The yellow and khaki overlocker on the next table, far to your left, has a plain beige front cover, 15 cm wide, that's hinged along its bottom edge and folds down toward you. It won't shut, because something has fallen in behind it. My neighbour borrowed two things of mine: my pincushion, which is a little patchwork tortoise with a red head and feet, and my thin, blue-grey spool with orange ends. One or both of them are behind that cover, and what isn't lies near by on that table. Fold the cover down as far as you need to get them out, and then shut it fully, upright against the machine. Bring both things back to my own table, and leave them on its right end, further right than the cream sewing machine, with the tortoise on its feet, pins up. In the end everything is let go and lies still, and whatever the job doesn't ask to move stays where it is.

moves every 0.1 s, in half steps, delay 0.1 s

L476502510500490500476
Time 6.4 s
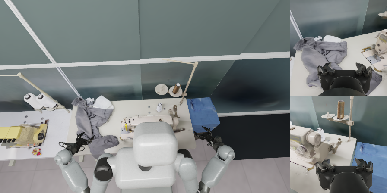C560 R608818355466559573591501541090e578796230 L382818344525560576595500468089e417793222

L452504518502482500476
L414506530502468500460
L384510539502454498460e495524540
L370510538504450499460e497530550
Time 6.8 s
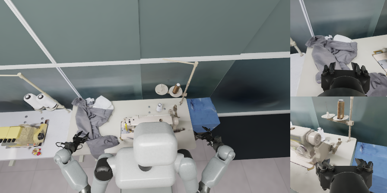C560 R608818355466559573591501541090e578796230 L365819350507559580600500491042e417797227

L367512532504450499460
L360514520504448501472
L360516510504446501488
L361522496502444498500e412428444
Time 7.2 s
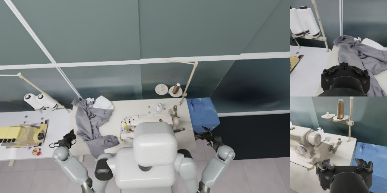C560 R608818355466559573591501541090e578796230 L335820355475554580595500530000e414800235

L365532481496446497500e419440466
L358542465496444499500e461486514
L365542460500444500500
L374538452502442502500
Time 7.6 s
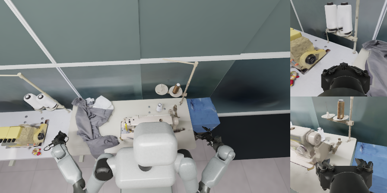C560 R608818355466559573591501541090e578796230 L306826348445555563575501566000e405796236

L380540445504442501500e508534568
L388544432504440501500e503524565
L394546421502440502500
L416550420502444500500
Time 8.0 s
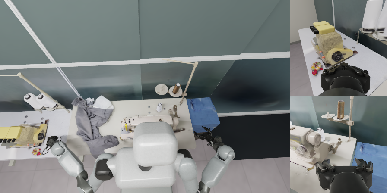C560 R608818355466559573591501541090e578796230 L281833334421551534540501592000e407803251

L426552414502444500500
L449540434502458500500
L469532456500472498500e485496526
L486518477500486500500e487494504
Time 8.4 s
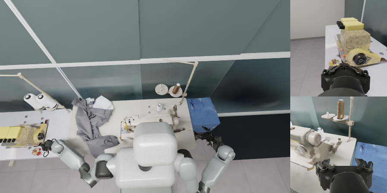C560 R608818355466559573591501541090e578796230 L270841320414551508509500600000e407806262

L495504495
hold
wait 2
L490516488499506496521
L481530480499512494521
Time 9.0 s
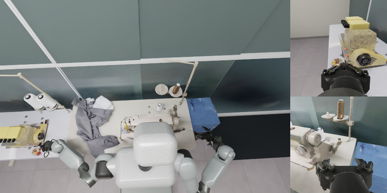C560 R608818355466559573591501541090e578796230 L269843320415551509510500599004e405804261

L466548462497518491540
L459562454496524489540
L464554451495520491540e450456449
L474542461497514493537e459464465
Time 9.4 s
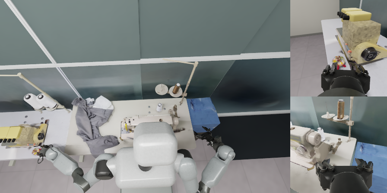C560 R608818355466559573591501541090e578796230 L262852313420556521525500597058e398799254

L489524480497506495524
L498510489498500498512
hold
hold
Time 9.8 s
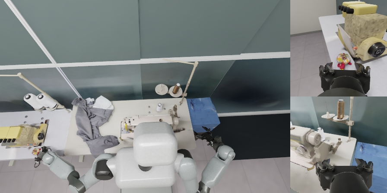C560 R608818355466559573591501541090e578796230 L260856310422558523528501596082e394795250

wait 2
L487508504500512500500
L477518506500522500500
L470526495496514499500
L472534497496508499500
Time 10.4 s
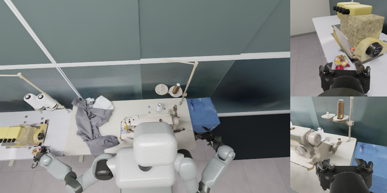C560 R608818355466559573591501541090e578796230 L256858312424558531538500592082e389792252

L472530507
L471528503
L484518501500498498460
L496508497500498498460
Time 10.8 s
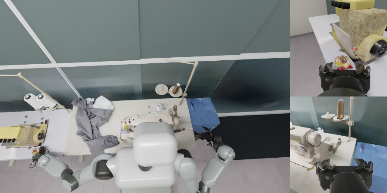C560 R608818355466559573591501541090e578796230 L251862314425558532540501592071e385789257

L500504498500500500460
L500502500500500500460
L502502500500500500460
L502500500500500500460
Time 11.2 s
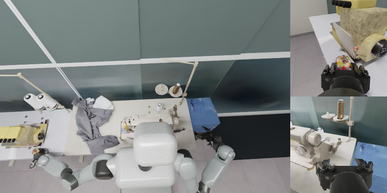C560 R608818355466559573591501541090e578796230 L251862313425558532540500592049e384788258

L500500500500500500460
hold
hold
L507484497
L513466494
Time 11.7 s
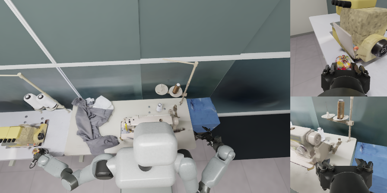C560 R608818355466559573591501541090e578796230 L252862313425558532539501592049e385789255

L525444498
L534432504501504504490
L547424510505508509490
L556420514506508511490
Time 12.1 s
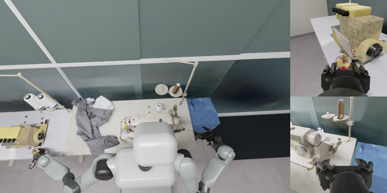C560 R608818355466559573591501541090e578796230 L259850312425556534541501591049e391791246

L549436513505508509490
L532450514503506507490
L515472507
L506492503e498492487
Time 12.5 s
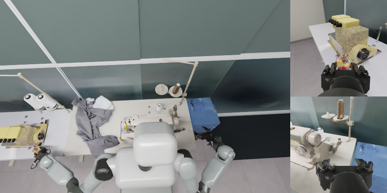C560 R608818355466559573591501541090e578796230 L266841314423552537544501590049e397792238

L500498500e496490489
hold
hold
hold
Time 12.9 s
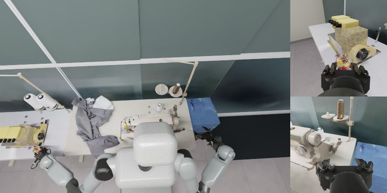C560 R608818355466559573591501541090e579795230 L266841314423553537544501590049e397791236

hold
R492482501507492497500 L518492515500508502490
R484464499513484494500 L536486529497514504490
R474434499522472488500e535468476 L564474552495524507490
R465412500529464483500e550456472 L587468570492532509490
R458412497530460481500 L602462581490536508490
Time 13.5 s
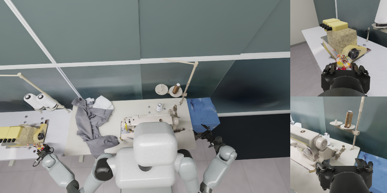C560 R602805355456550575581487557090e583793228 L278836323428551547558506582049e398789231

R449410499532458481500 L607458584490538510490e494460452
R437416509532460481500e547472500 L610456582492540511490e488454453
R424424515531462483500e552464495 L612458578492540511490
R400448515525462484500 L613458576494540513490
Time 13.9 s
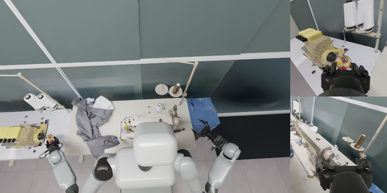C560 R589788356440539570559462571090e591788228 L299828339439549562577516562049e398782223

R386458523525466486500 L617458575494538513490
R371462528527468486500e536482512 L618460569494538513490
R363468531524468488500e551472513 L622458570494540511490e477458482
R356478524520466487500 L621460564496538511490
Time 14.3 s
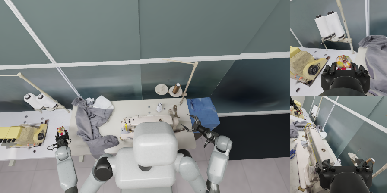C560 R564780362429533562538444573090e598786232 L323820354454548575589526538049e395775219

R357476528522468488500 L621460562498538514490
R357470530524468488500e558500575 L626464556498538514490
R355470528524466488500e565496593 L627462555498538514490
R362474525523468486500 L629464551498536512490
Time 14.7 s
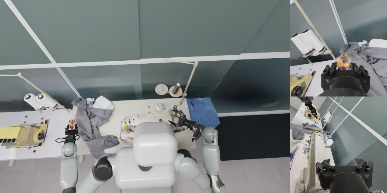C560 R536776369420530551517430569090e608785245 L347812366471545584592536513049e390768218

R370472524522470488500 L630462549500536512490
R402478517518476491500 L632464545500538514490
R431484512512484492500 L633466541500538514490
R468492507505492497500 L635466540502538513490
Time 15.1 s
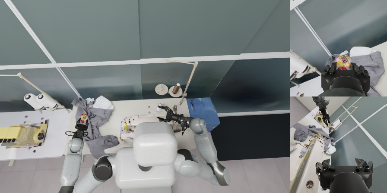C560 R516772373414530542502421561090e616784262 L374805375489544589588546489049e383763222

R489496502 L636466538502538513490
L634470534502538513490
L635468532504538513490
L635470528506540513490
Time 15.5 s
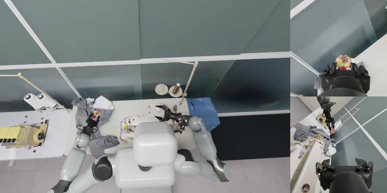C560 R515771373414530540501421561090e618783266 L401798383509542590577554467049e374757231

L635468528506540513490
L634472523506538513490e456474580
L636470522508538514490e455464594
L637472518508538512490
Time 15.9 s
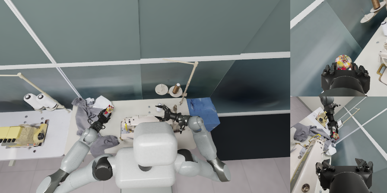C560 R515771373414530540501421561090e618783266 L429793388530540586559563450048e365751247

L637472516510540512490
L633474507510540514490
L637470504510540514490e522606563
L649460496512542510490e536632561
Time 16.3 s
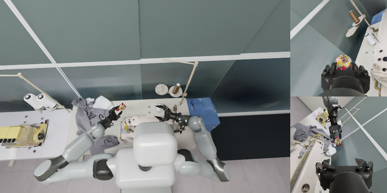C560 R515771373414530540501421561090e618783266 L455789390549540577537571440048e362750265

L644452489515540505490
L630456476513536506490
L630458466513536506490
L624456463513536506490
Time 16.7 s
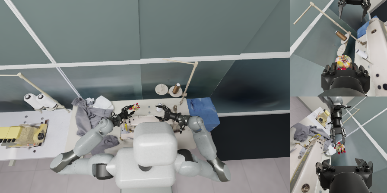C560 R515771373414530540501421561090e618783266 L483780385567537565516578440048e369770279

L616460461511534506490e550558576
L586468472510526504490e543546558
L560476480506518501490
L528490493504508501490
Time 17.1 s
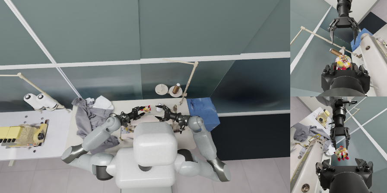C560 R515771373414530540501421561090e618783266 L501775379577536553501582443048e376778290

L510496500
hold
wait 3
R484504507
R469510515
